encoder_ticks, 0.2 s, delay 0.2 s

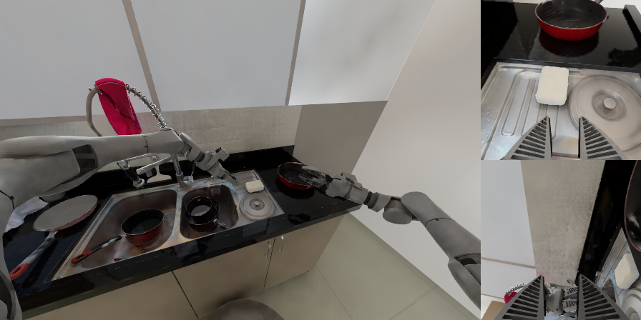R joints -31 -49 1 -56 84 -73 57, 591 -283 180, 58 81 9, 18 -1 -98, 45. L joints -37 50 96 -85 -62 32 -39, 638 55 88, 22 -62 -75, -93 -37 3, 38. Base. Camera 51 26 559, 87 0 -50, 0 -100 0
1691,1489,2055,1416,3001,1218,2698,45,1629,2615,3145,1078,1347,2412,1602,38,0,0,2048

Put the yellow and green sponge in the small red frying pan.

1691,1489,2055,1416,3001,1218,2698,45,1749,2522,3103,1229,1335,2215,1635,40,0,0,2048
